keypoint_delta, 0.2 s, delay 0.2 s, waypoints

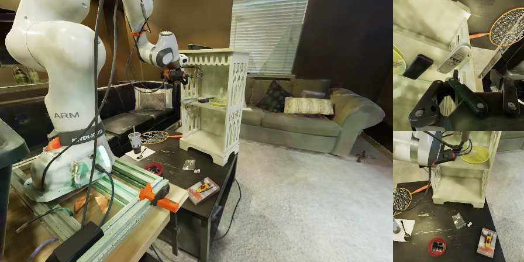R -114 160 1086, 11 84 53, -98 0 20, 62. Camera 674, 0 41 91, 100 0 0

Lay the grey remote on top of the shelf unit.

R485530497531482499539486527
